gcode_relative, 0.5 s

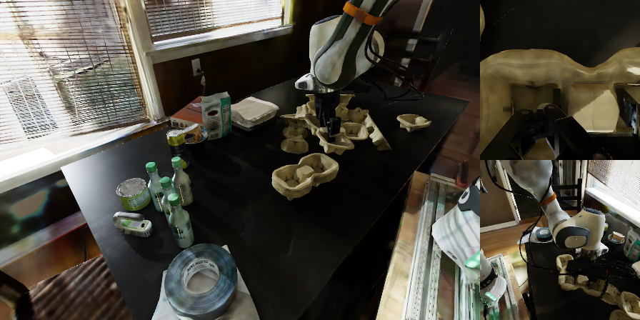R 386 -216 134, -14 -14 -98, -68 73 -1, 58. Camera 199 506 540, 50 -64 -58, -80 -59 -4

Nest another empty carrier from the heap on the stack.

G91 G1 X2.6 Y40.2 Z2.0 A0.0 B3.8 C-19.8 S18.2
